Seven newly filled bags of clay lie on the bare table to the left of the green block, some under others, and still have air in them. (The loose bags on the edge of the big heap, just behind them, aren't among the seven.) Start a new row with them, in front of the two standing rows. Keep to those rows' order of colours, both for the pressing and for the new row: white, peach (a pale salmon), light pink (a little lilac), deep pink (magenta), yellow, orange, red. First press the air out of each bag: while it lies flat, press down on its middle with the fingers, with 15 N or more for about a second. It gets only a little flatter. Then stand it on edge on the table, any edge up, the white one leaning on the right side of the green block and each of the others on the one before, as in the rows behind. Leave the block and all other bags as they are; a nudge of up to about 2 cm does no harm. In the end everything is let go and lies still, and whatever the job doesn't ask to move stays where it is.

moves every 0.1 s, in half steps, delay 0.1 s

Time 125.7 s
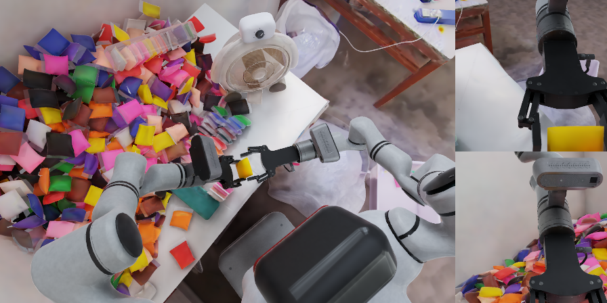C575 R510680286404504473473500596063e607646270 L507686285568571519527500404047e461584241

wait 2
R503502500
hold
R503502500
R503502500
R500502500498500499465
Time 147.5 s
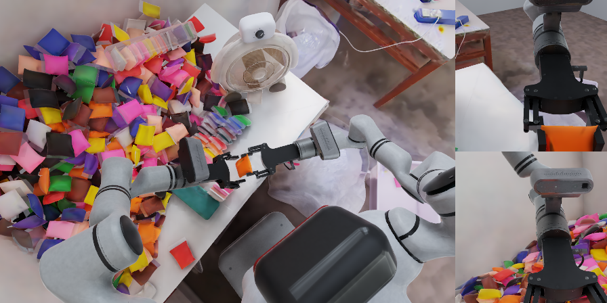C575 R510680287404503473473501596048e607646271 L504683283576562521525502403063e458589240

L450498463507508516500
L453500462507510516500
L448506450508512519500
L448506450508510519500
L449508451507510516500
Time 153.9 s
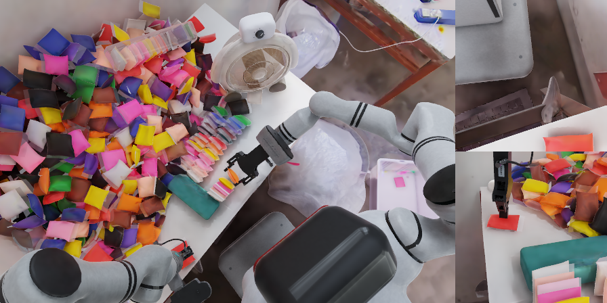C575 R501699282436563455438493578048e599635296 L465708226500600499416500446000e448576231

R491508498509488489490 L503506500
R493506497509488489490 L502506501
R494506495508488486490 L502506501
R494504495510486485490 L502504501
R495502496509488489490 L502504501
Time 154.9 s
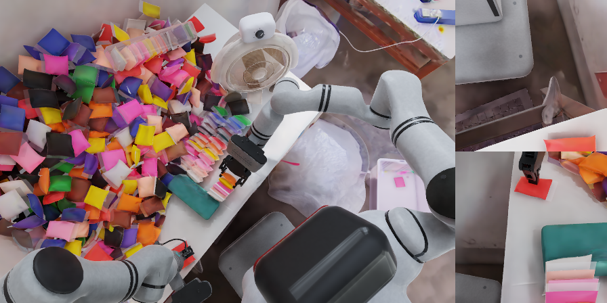C575 R499702280463581455422500563048e581626307 L465710225500600500416500446000e447578231

R492500491 L503508500
R493500492 L502510501
R493502492 L502508501
R495504493 L502506501
R497504495500498500517 L502506501
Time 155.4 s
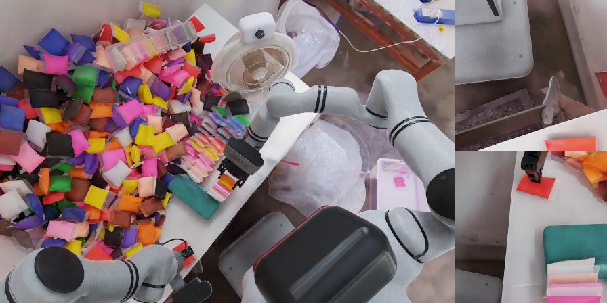C575 R498702279464582455422500562048e579626307 L465711225500600500416500446000e447579231

R498502496500498500517 L502506501
R497500495500500500514 L502506501
R497498495 L502506501
R497498497 L502506501
R498500499 L502506501
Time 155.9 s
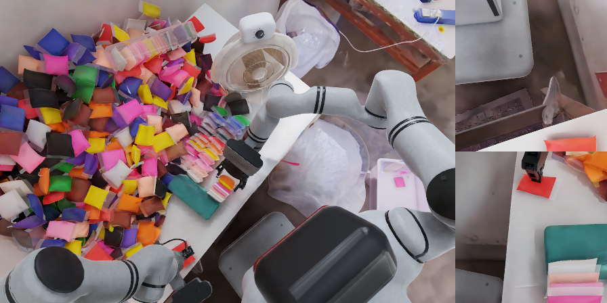C575 R498703279465582455421500562063e579626307 L465711225500600500416500446000e447579231

L502506501
L502506501
L502506501
L502506501
L502506501
L502506501
L502506501
L502506501
L503506500
R503490505 L500494500501500498540
R508482509 L500482500501500498540
R507486511 L500486500500500500540
R510486510497508507500 L498490509500500500540
R513480513490514515500 L505490522501502496536
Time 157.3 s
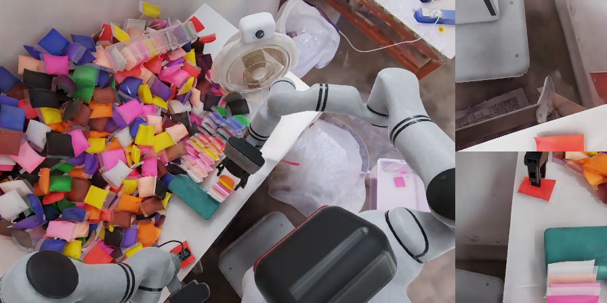C575 R498699279462581455422498563063e583626307 L462708224498600499416497445039e448576230

R519480518488520521500 L508492532504502495524
R517480517487522523500 L499498530501502498513
R520480513485522522500 L497500510
R519480515484524523500 L501500506
R520480513484524523500 L503504500
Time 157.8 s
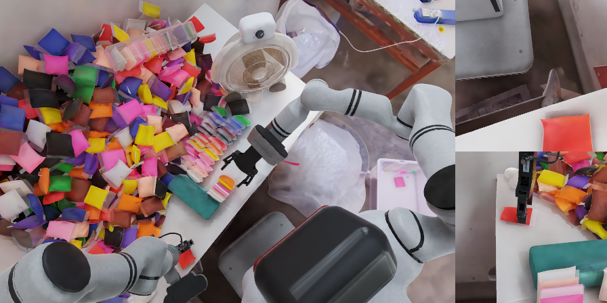C575 R502693282439565455435491576063e599631299 L463707229500600500416500446063e451574233

R521482512484522523500 L503508500
R517478508483520525500 L503510500
R517480508481520523500 L503512500
R512488504487512513500 L502508501
R510490503488512511500 L503506500
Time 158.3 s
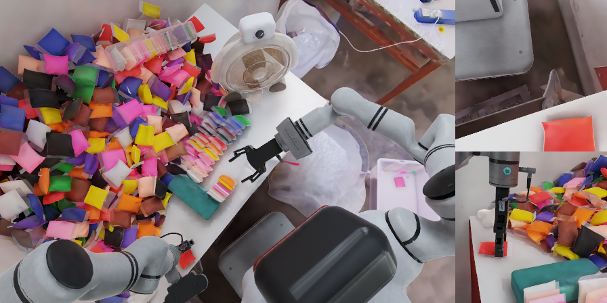C575 R506689285422547459449490585063e609636287 L463709229500600499416500446063e451576233

R509484508488512518500 L503506500
R512488504487512516500 L502506501
R509486505487510513500 L502504501
R509486505489510514500 L502504501
R509490505489510514500 L503504500
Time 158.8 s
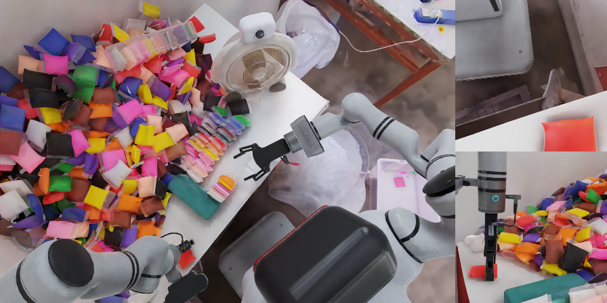C575 R508686286413533463458492590063e611639281 L463710229500600499415499447063e450577233

R509490502490508512500 L502504501
R507490503491508511500
R507490503492506509500 L502502501
R507492503492506509500 L503502500
R506490505494506511500 L503502500
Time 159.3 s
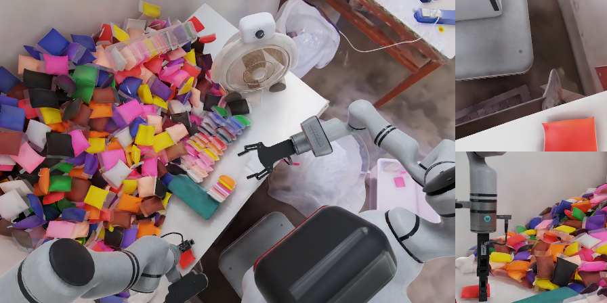C575 R510683288408521467465495593063e611642276 L463711229500600499416499446063e450577233

R505492504492506509500 L503502500
R505492504494504508500 L500502500
R506492502494504508500
R505490504494506511500
R505492504494506511500
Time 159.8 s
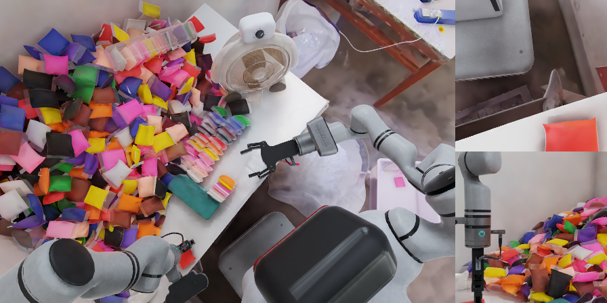C575 R511681288405512470469497595063e609643274 L463711229500600499416500447063e450578233

R507492503492506509500
R507490503492504509500
R506490505492504509500
R502494504496504505500
hold
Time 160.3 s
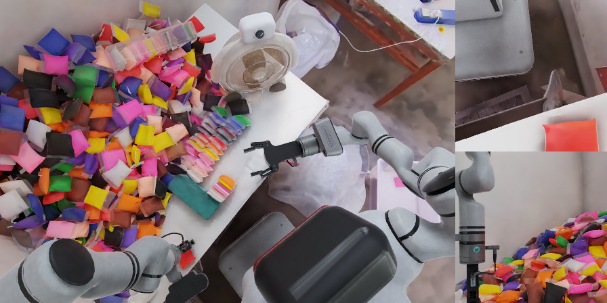C575 R513680289404504473473500596063e608645273 L463711229500600499416500447063e450578233

hold
hold
hold
L502500501500494500464
L502500501500490500464
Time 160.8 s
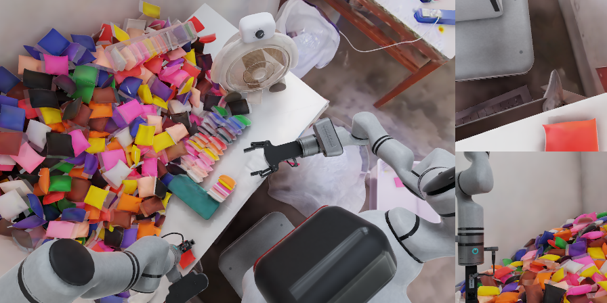C575 R513680289404504473473500596063e608645273 L463711229500600499416500446053e450578233

L502500501501494498475
L500500500501498498482
L501500498500498500483
L501500498500500500483
L501486498
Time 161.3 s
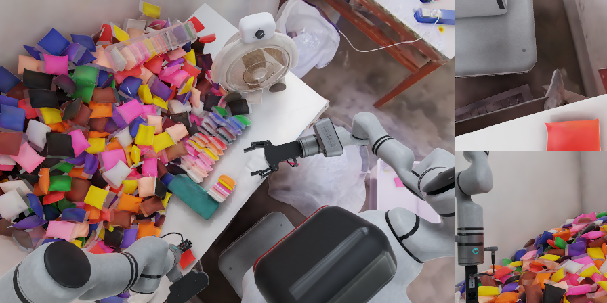C575 R513680289404504473473500596063e608645273 L463711229500600500418500443045e449578232

L501472498
L499478502
L497492503
hold
hold
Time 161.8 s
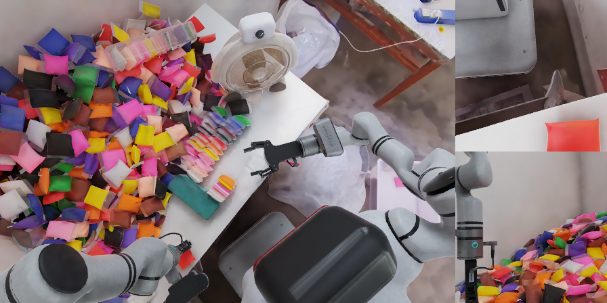C575 R513680289404504473473500596063e608645273 L463708229501600500418500443045e452572232

L502478501
L503458505
L516442531502490494490
L528432551503482490490
L534444566506480487490
L536462567504482485490
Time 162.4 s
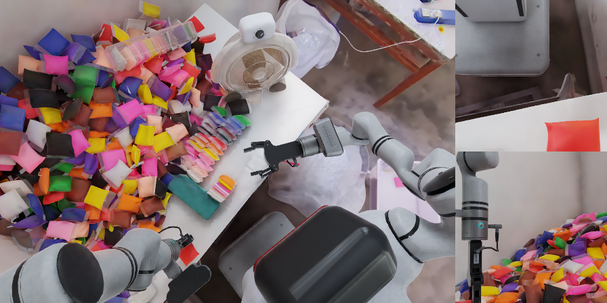C575 R513680289404504473473500596063e608645273 L468695237507600502424506435045e462562234

L533474558503482484490
L537478556501482486490
L539482557501480486490
L539486557501484486490
L537488556500482484490
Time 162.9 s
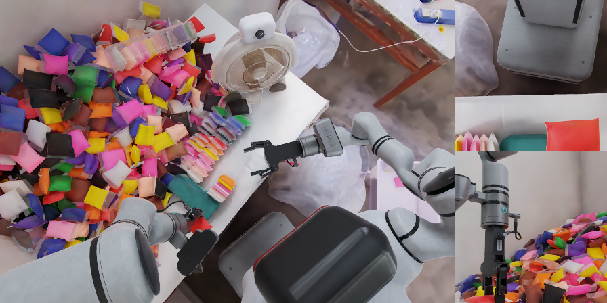C575 R513680289404504473473500596063e608645273 L477690252520598506439517423045e474559238

L540490558498482483490
L540492555500482484490
L540494553498482486490
L543494555495482483490
L541494554498484483490
